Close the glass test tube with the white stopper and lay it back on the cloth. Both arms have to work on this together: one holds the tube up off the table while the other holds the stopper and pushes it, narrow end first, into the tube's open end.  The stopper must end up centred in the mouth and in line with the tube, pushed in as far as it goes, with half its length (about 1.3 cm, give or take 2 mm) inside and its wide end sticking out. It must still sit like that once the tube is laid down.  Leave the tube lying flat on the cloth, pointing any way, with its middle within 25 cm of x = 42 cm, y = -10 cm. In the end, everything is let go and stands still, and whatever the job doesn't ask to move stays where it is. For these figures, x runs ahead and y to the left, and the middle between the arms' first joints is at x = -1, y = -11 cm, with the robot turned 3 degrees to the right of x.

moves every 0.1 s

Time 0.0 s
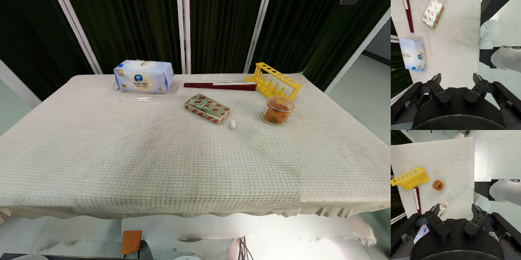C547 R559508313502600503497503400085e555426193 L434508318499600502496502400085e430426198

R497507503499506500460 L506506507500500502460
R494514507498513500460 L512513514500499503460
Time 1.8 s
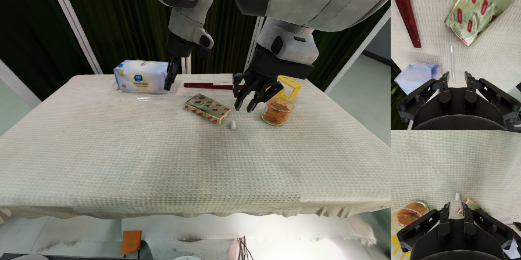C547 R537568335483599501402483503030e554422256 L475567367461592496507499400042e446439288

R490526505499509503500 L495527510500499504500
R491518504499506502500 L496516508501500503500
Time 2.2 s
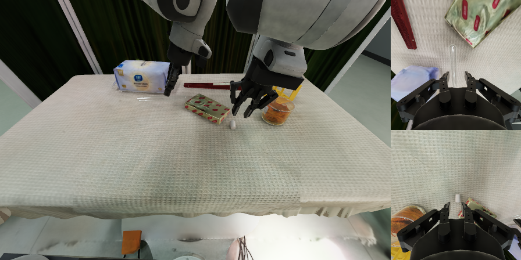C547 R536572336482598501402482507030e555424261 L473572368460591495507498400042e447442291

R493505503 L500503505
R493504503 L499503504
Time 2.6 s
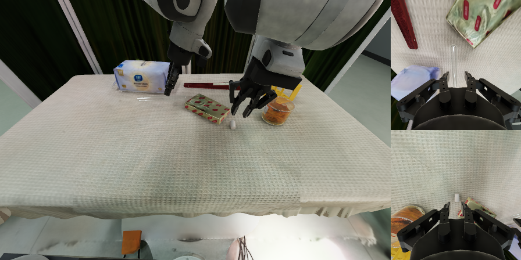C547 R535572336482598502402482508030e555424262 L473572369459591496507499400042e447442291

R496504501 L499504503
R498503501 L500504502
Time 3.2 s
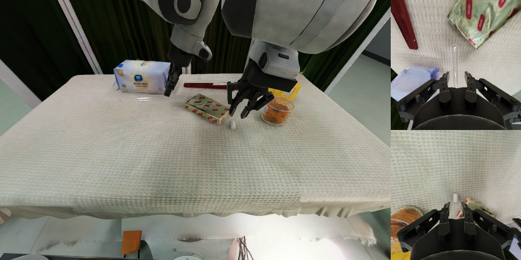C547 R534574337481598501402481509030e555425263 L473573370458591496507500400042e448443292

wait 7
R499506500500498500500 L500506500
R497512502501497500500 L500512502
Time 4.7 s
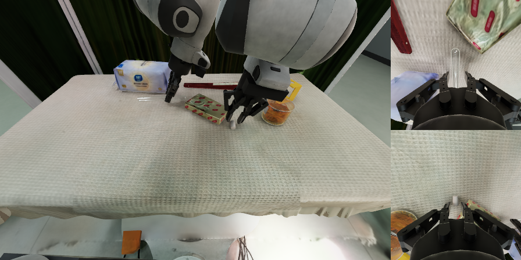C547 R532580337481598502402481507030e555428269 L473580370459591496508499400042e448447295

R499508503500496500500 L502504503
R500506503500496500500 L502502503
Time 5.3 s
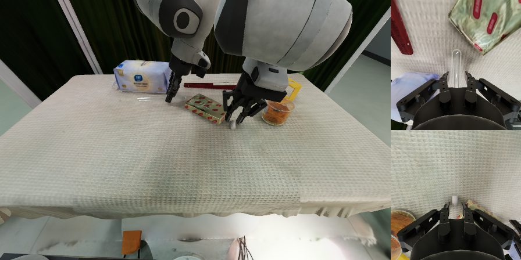C547 R532580337481598501402481506030e555428270 L473581370459591497508500400042e449447295

R501505502
R501504502
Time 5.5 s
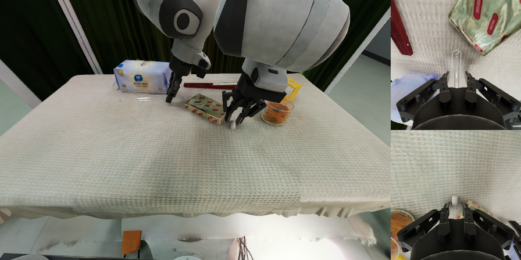C547 R532581337481598501402481505030e555429271 L473581371459591497508500400042e449448296

R502502502
R502501501
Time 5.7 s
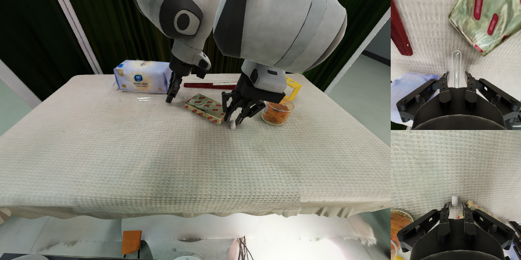C547 R532582337481598501402481505030e555429272 L474581371459591497508500400042e449448296

R502500500
R502499500
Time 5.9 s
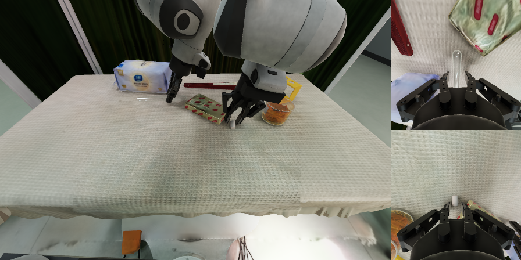C547 R532582338481598501402481505030e555429272 L474581371459591497508500400042e449448296

R501499499
hold
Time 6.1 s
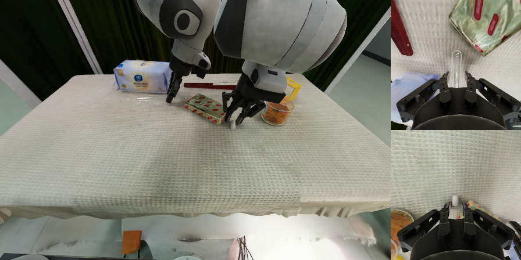C547 R532582338481598501402481504030e555429272 L474581371459591497508500400042e449448296

hold
hold
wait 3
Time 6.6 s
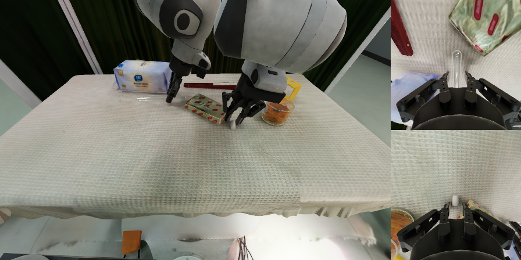C547 R532582338481598501402481504030e555429272 L474581371459591497508500400042e449448296

R501499499500500500470 L499500500500500500460
R501499499500500500470 L499500500500500500460
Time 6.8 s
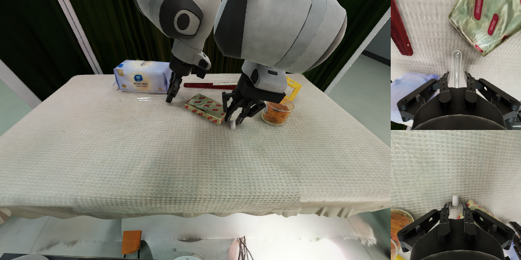C547 R532582338481598501402481504022e555429272 L473581371459591497508500400032e449448296

R501499499500500500470 L499500500500500500460
R501499499500500500485 L500500500500500500476
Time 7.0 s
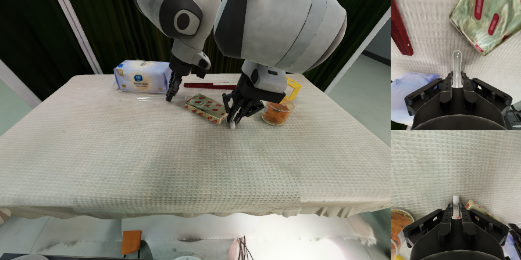C547 R532582338481598501402481504013e556429272 L473581371459591497508500400019e449448296

R501499499500500500487 L500500499500500500481
R501499499500500500487 L500500499500500500481
R501499499500500500487 L500500499500500500481
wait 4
R501496499 L500495499
R501493499 L500490499
R501488499 L500482499
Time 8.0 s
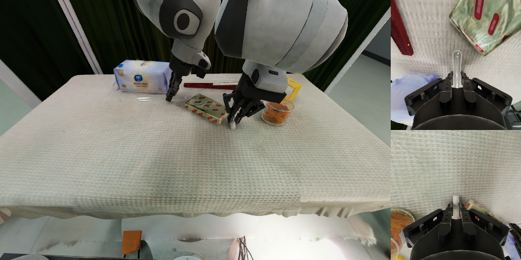C547 R533582338481598501402481504013e556429272 L473581371459591497508501400019e449448295

R502483499 L500473499
R503478497500498500490 L500462498
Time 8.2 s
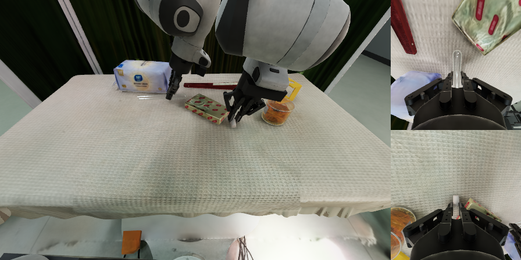C547 R533581338481598502402481504013e556429271 L474580372459591498508501400019e449447295

R504474496499496500490 L499454496
R505470494499486499490 L499449492498494500490
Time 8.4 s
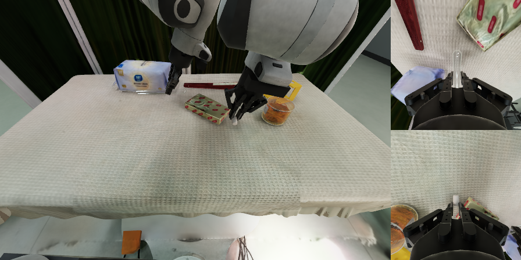C547 R533578339481598502402481503013e555427269 L474575373458591500508503400019e448445293

R505467494498476499490 L499446488496488500490
R506465494499463499490 L499446482496474499490
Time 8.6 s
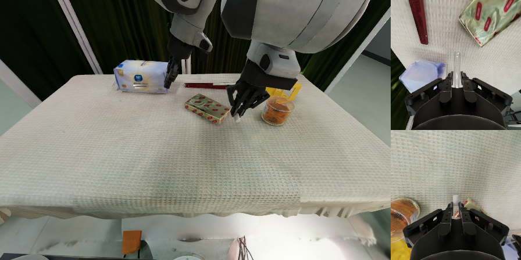C547 R534573338482598499402482489013e555425264 L473566372457590497515504401019e448441290

R506464496499453498490 L499447480496462498490
R505463499499442498490 L500450476497448498490
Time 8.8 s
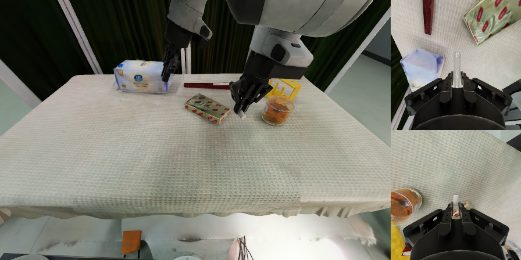C547 R535570337484599496405483472013e555424261 L473560370458590491528503404019e448440288

R504463500499434498490 L500454474497439497490
R502464501500427498490 L499458470497432497490
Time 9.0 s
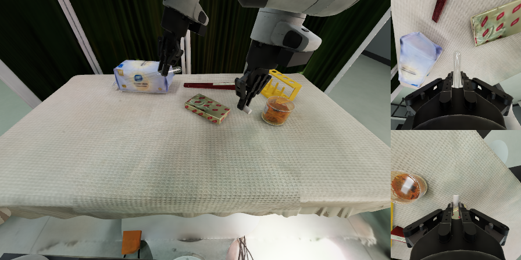C547 R537565336488599491419485443013e555422258 L472554367463591479555503417019e447438287

R500464501500423498490 L499461467497428497490
R498464501501420498490 L498464462497427497490
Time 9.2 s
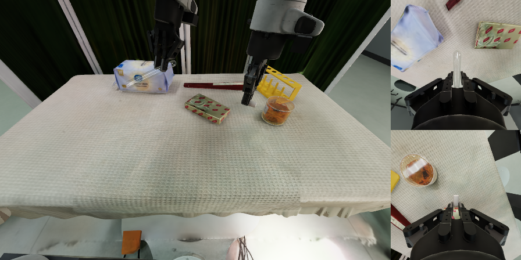C547 R538559337495599488456487411013e554421255 L472548363477591466587503450019e445436285

R495464500501418498490 L498465458498426496490
R493463499501418499490 L498466453498427496490
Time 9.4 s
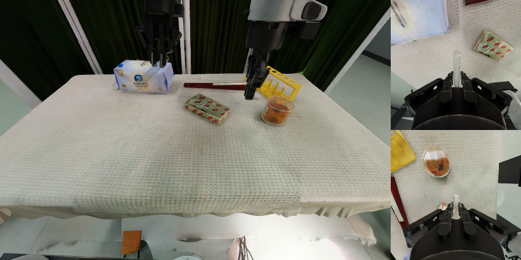C547 R538555337501599489497489401013e553420252 L471544359492591459599503487019e442433282

R492462497502418499490 L497467448498426496490
R490462496502418500490 L497468448500427497490
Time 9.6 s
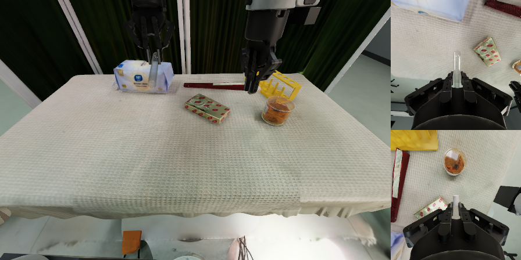C547 R538552337505599491528490405013e553420249 L471541355504591458599502515019e440430278

R489463494502420500490 L498470448501426497490
R490472492501442499490 L499477458501448497490
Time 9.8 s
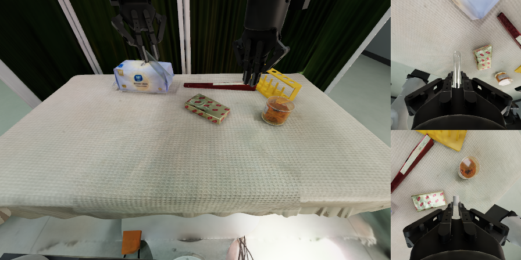C547 R537546338507600496571492430013e551419243 L470536349522591465582503557019e437424266

R489473490501441500490 L501479459502451497490
R489475490501439500490 L505479462502448496490
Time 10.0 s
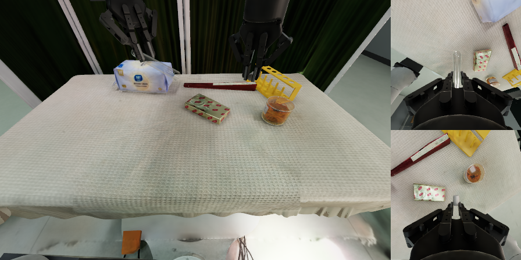C547 R536542338509600499588492452013e551418239 L469533344529591471566502575019e435420256

R491479492501448501490 L506484471502460496490
R488477492501445502490 L506484470502461497490
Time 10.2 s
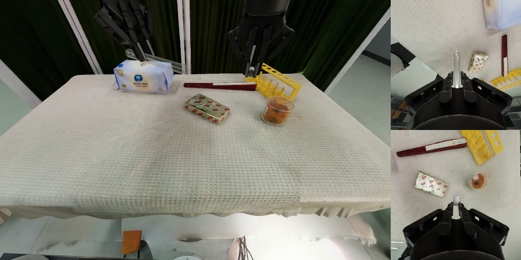C547 R535540337509600501598491480013e551418235 L470532341535591479548502588019e434419248

R489482493501460502490 L504487478501474497490
R485481493501453504490 L507486479502469497490
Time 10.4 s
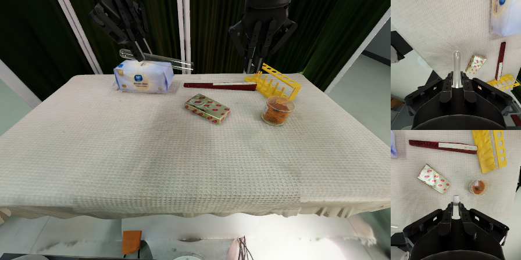C547 R535537337509600504600491503013e551418232 L470530338537592485534502594019e434418242

R485485494500464504490 L508489484502478496490
R481483494500453505490 L512490485502477497490
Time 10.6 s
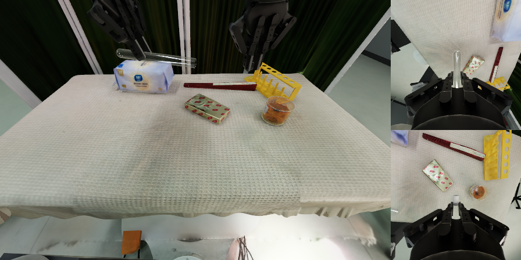C547 R534536337508600505598491519013e551417231 L471530337539591489525501597019e434417238

R477481493499443506490 L515491486502476497490
R472480493498435506490 L517492489502478497490
